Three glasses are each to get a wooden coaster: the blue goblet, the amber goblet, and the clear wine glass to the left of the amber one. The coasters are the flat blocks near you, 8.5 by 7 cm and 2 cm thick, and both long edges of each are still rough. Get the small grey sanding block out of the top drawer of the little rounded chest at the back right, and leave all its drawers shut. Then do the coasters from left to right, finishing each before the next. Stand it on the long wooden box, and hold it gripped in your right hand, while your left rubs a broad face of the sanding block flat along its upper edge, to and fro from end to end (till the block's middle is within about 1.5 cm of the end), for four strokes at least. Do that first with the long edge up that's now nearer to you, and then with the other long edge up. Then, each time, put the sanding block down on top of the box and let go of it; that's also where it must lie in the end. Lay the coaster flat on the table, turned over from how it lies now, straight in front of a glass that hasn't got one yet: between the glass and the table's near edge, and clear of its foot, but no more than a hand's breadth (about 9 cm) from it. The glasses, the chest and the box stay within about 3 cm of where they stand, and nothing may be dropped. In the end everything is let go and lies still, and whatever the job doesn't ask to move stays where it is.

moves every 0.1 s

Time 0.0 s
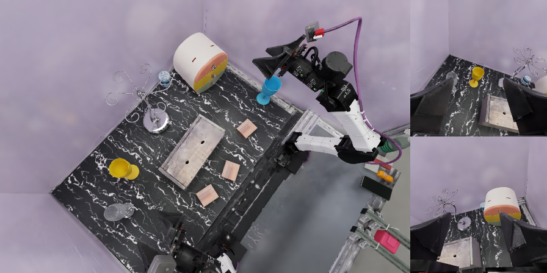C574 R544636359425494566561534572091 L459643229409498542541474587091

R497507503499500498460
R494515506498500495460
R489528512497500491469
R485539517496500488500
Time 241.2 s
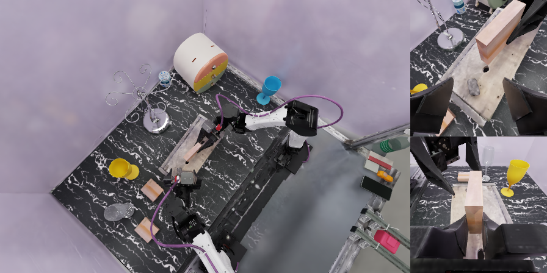C574 R489712295429501430430494571021 L475714277495526596599512502090

R496504512493513503490 L489482505517487499500
R497504512494513504490 L492488502515488498500
R497505511494512503490 L493490501513490498500
R495502510496510503490 L495489502512492499500
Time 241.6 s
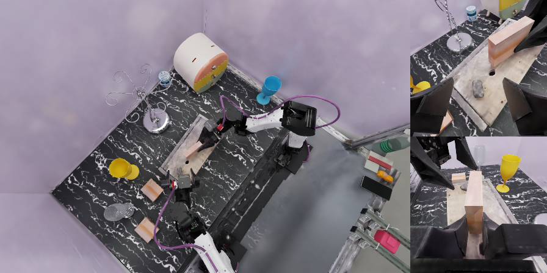C574 R489716298422497437437498578021 L472714276485516598599509514090

R496500509496509503490 L496491502513492498500
R496499508497508503490 L497494501514490498500
R497502508497508503490 L496496500514489497500
R497502507498506502490 L496494502512491498500
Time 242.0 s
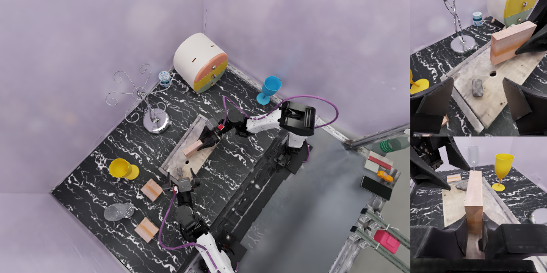C574 R489717300418495443442500582021 L472715276478509597598505521090

R497500506498505502490 L494491502511492498500
R497496504499503502490 L494493502510492498500
R497495504499502503490 L496497502508494498500
R497496503500502502490 L498499502505496498500
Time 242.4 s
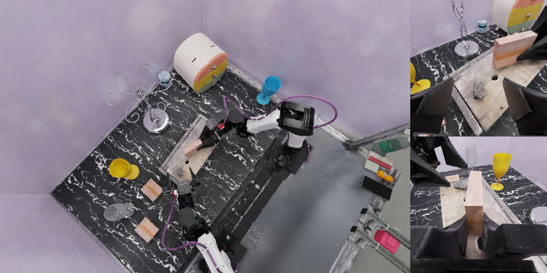C574 R489718300417494444444501583021 L471714275473502596596502527090

R497496503 L499498503504497499500
R498497502 L499497503503498500500
R498497502 L500499503
R498498501 L500500502
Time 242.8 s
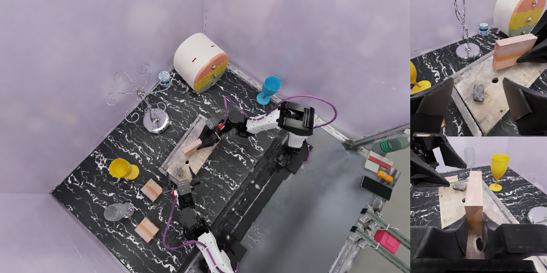C574 R489717301417493445445500584021 L471713276471500596596501529090

hold
hold
hold
hold
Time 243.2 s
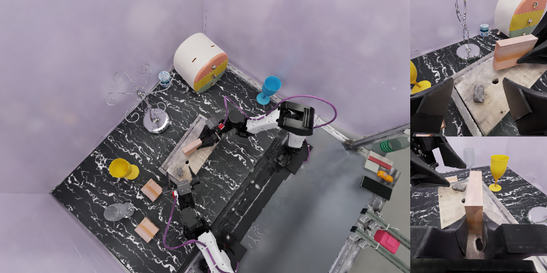C574 R488717301416493446445500584021 L471713276470499596596501530090

L501502500
L501502500
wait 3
R500500500 L500506499500501499460
R500502500 L499510499500501499460
R500504500 L499514499500501499462
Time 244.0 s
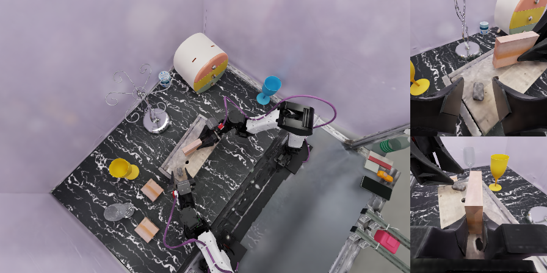C574 R488717301416493446445500584021 L471715276471500596596500529053

R500505500 L499511499501501500489
R500505500 L500505499502501501494
R501504500 L499501499503501502500
R501504500 L499500499503501502500
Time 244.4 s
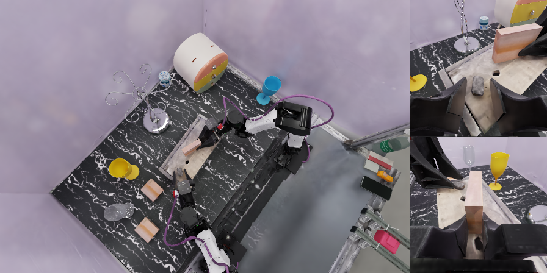C574 R488719301416493446445500584021 L471720276471502596596499529043

R501503499 L499499500503501502500
R502504499 L499500500
R502505499 L499499500
R502504499 L499498499
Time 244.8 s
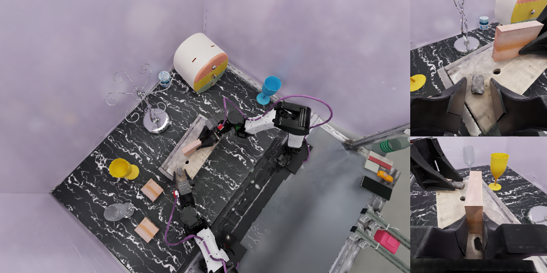C574 R488720301416493446445500584021 L471722276471501596596500529043

R502504499 L499497499
R502504499 L499495499
R502504499 L499495500
R502504499 L499497500
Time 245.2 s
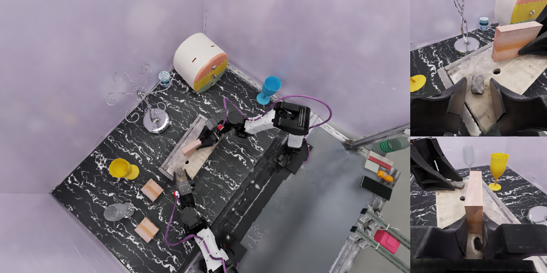C574 R488720301416493446445499584021 L471722276471500596596500529043

R503504499 L499497500
R503503499 L499497499
R503504499 L499498499
R502504499
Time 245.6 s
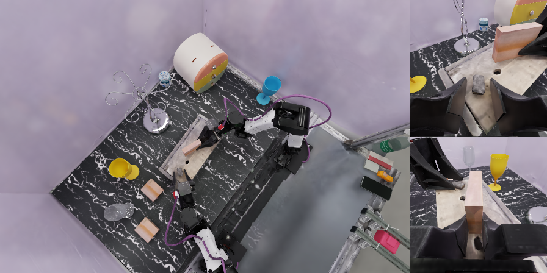C574 R488720301416492446446499584021 L471721276471500596596500529043

R502503499
R501503499
R501503499
R501503499
R501503499
R501503499
R501503499
R501503499
R501503499
R501503499
R501503500
R501503500
R501503499
R501503500
R501503500
R501503500
R501503499 L499499500500500500460
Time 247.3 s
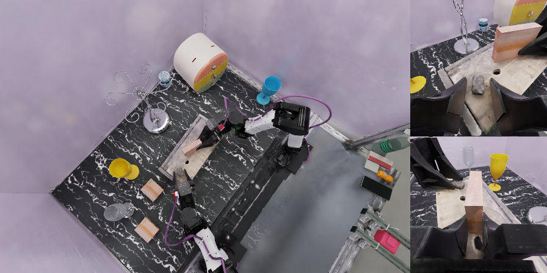C574 R488720301416492446446499584021 L471721276472499596596500528043

R501503499 L499499500500500500460
R501503499 L499500500500500500470
R501503500 L501500501500500500477
R501503500 L501500501500500500477
R501503500 L501500501500500500477
R500503500 L501492501500497499490
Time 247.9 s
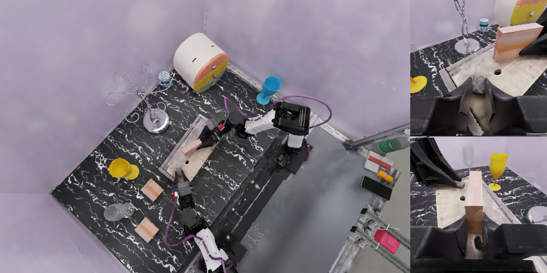C574 R488720301416492446446499584021 L471721276471499596596500529023

R500503500 L500484500500494499490
R500503500 L499465500501486499490
R500503500 L497448501502479499490
R500503500 L496444510503473498490
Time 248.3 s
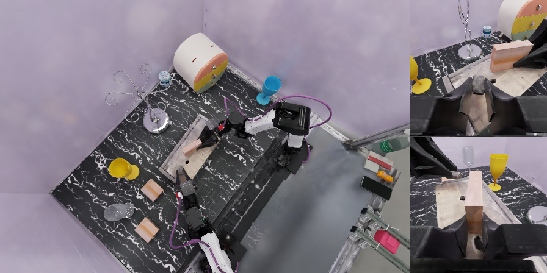C574 R488720301416492446446499584021 L473709276463495593593500537023

R500503500 L493451516501469497490
R500502500 L491476524498469495490
R500502500 L489495527495470495490
R500503500 L488504525495474496490
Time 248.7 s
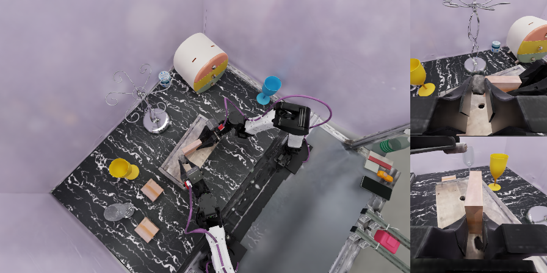C574 R488720301416492446446499584021 L475698286444494583583496555023

R500503500 L490504520496478497490
R500502500 L491496513499482499490
R500503500 L494495511501486500490
R500503500 L496498511501489500490
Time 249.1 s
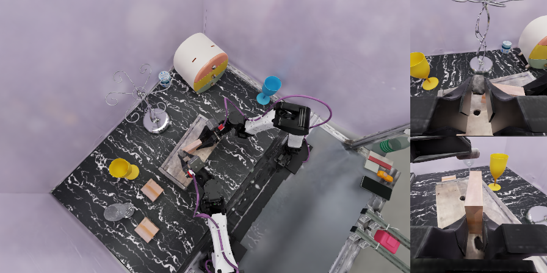C574 R488720301416492446446499584021 L474698290433496575575496566023

R500502500 L498500512500491500490
R500503500 L499498512501492501490
R500503500 L500495512502493501490
R500502500 L500495509502495501490
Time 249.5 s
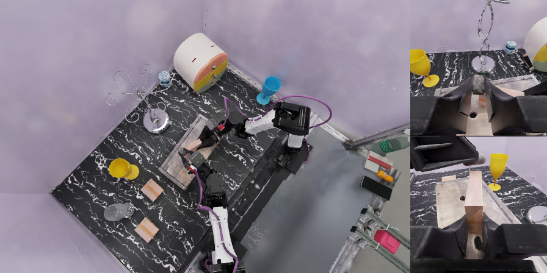C574 R488720301416492446446499584021 L474700293428497570570496572023

R500503500 L500498507502496501490
R500502500 L500500505502498501490
R500502500 L500500505
R500502500 L501500504
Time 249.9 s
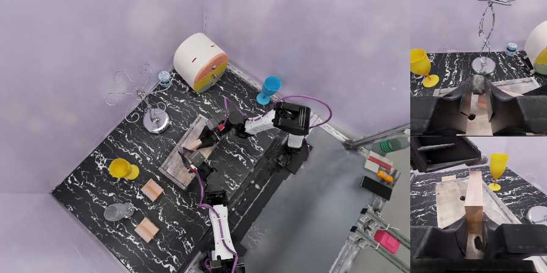C574 R488720301416492446446499584021 L474700294427496568568495573023

R500502500 L501501504
R500502500 L501502503
R500502500 L501502503
R500502500 L501503503
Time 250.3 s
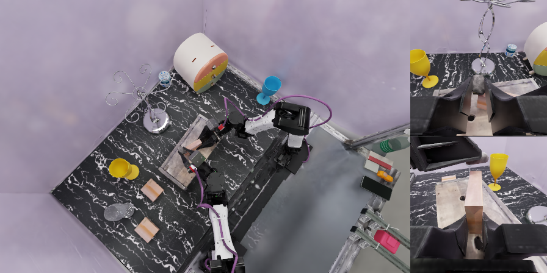C574 R488720301416492446446499584021 L474700294427495568568494573023

R500502500 L501503503
L502501503
L501499502
L500497501
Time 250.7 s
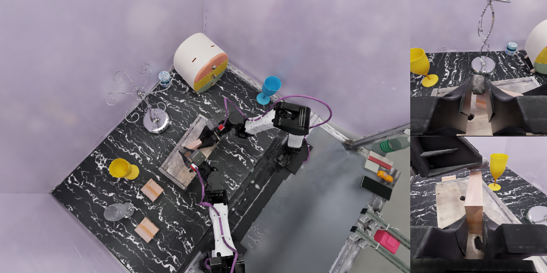C574 R488720301416492446446499584021 L474701295427496568568496573023

L499496500
L499497500
L500497501
L500497501
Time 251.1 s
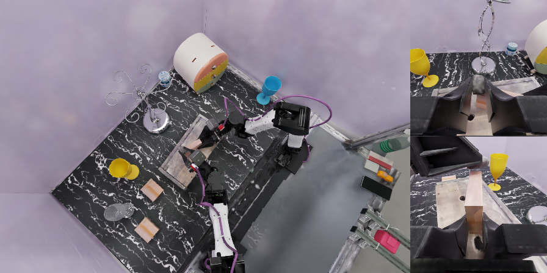C574 R488720301416492446446499584021 L474701295427496568568496573023

L500498500
hold
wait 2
L500506499496500500490
L501512499493500499490
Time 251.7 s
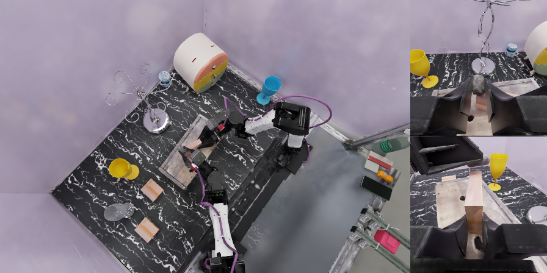C574 R488720301416492446446499584021 L474700295427495568568495573023

L501520498490500499490
L501527497487500499490
L512523506490508499490
L523518516493515498490
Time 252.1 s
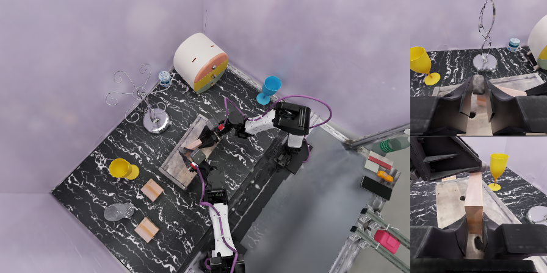C574 R488720301416492446446499584021 L474703295427499568568499573023

L530516521495520498490
L537517526495526498490
L540517526495528497490
L539518524495528497490
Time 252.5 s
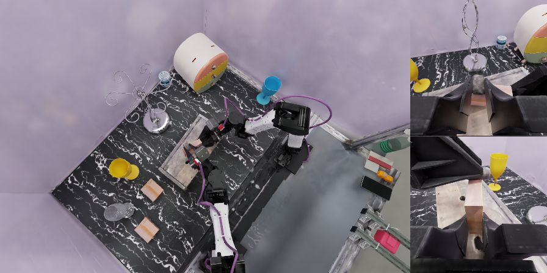C574 R488720301416492446446499584021 L479703299436499577577501564023

L539518521495527497490
L540518519495527497490
L540519517494526496490
L539519515494525496490
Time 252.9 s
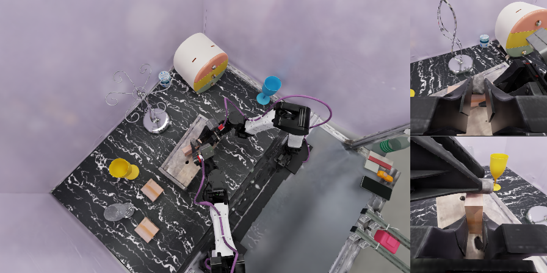C574 R488720301416492446446499584021 L487703304454499589589501546023

L537519512494523496490
L535519510494522496490
L528529505491517496490
L522537501488512495490
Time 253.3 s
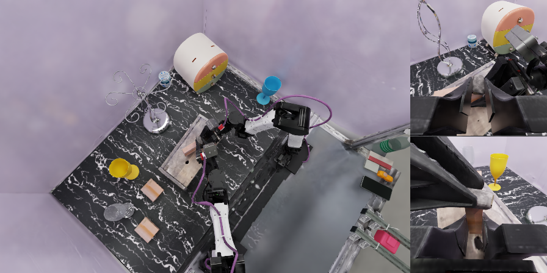C574 R488720301416492446446499584021 L492703307465499594594501535023

L517543498485509495490
L515548497484508495490
L515551496482508495490
L515555495481508495490
L515557495480508495490
L513559494479507495490
L511561492479506495490
L509563491478505495490
L509564491477505495490
L509564491477505495490
L509564491478505495490
L509563491478505495490
L509562491478505495490
L509564491478505495490
L509563491478505495490
L509563491478505495490
L509563491478505495490
L507541495486504496490
L505518499494503497490
L490521493493495498490
L476524488491488499490
L474524487491487499490
L469524482491482499490
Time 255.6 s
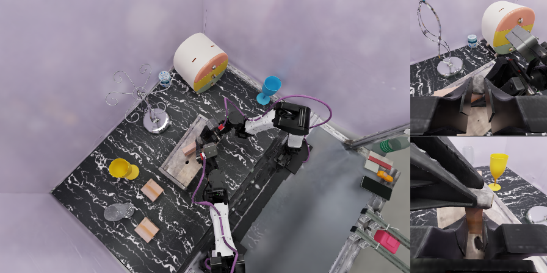C574 R488720301416492446446499584021 L492703306464499593593501536023

L461523478491476500490
L457523474491472500490
L456522471491471500490
L458522470491471500490
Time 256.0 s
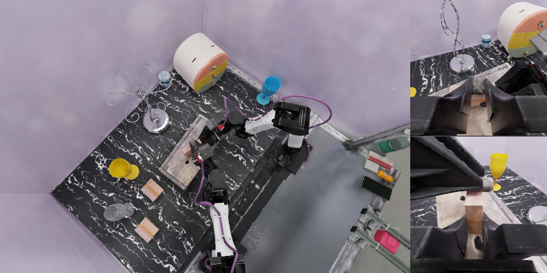C574 R488720301416492446446499584021 L484703303448499585585500552022

L459521468491472500490
L462520467491472500490
L463520466491473500490
L467519468491475500490
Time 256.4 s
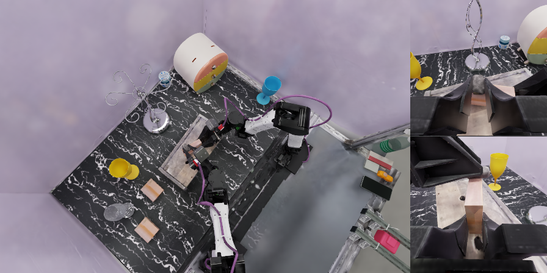C574 R488720301416492446446499584021 L477703297432500574574500568022

L471519470491478500490
L489517486493490499490
L505516501495502498490
L510516506495506498490
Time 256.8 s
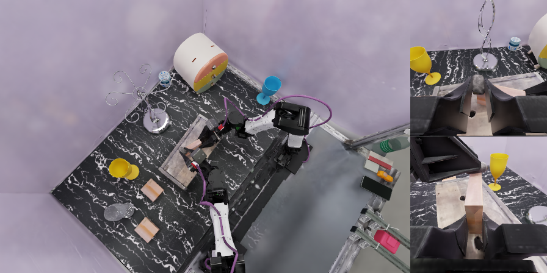C574 R488720301416492446446499584021 L475703295426500568568500574022

L519516513496514498490
L527516520496520498490
L534517524495526497490
L537517524495527497490
L539518522495527497490
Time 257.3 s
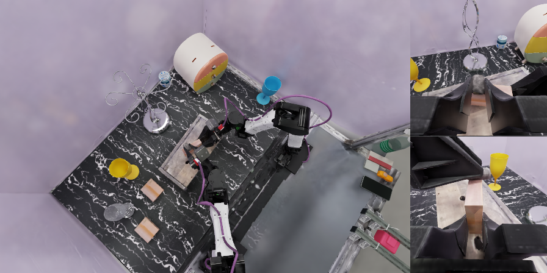C574 R488720301416492446446499584021 L480703300438500578578501562022

L541518522495528497490
L542519520495529497490
L543519518494529497490
L540520514494526496490
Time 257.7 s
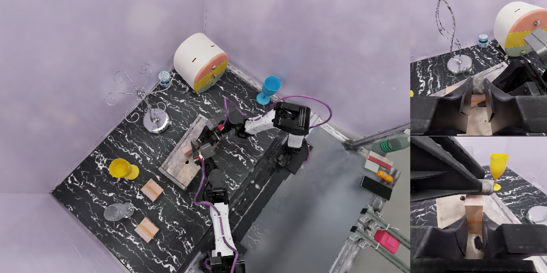C574 R488720301416492446446499584021 L488703305455499589589501545022

L535520511494522496490
L514521502493510497490
L494523494492499499490
L486524491491494499490
